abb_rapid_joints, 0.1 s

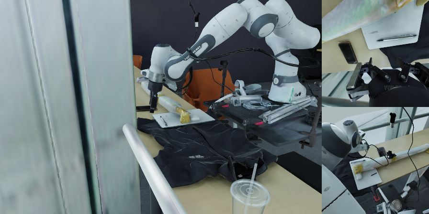R joints 23 59 -40 -89 38 144 -14, 710 -158 81, 12 -18 -98, 27 95 -14, 89. Camera 1060 985 534, -31 -88 -35, -94 33 0
MoveAbsJ [22.7,58.9,-39.7,-89.0,38.3,143.6,-13.9], vmax, fine, tool0;
g_MoveTo 89.0;

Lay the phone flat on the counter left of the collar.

MoveAbsJ [14.8,62.0,-41.3,-84.6,48.2,140.2,-28.5], vmax, fine, tool0;
g_MoveTo 88.9;
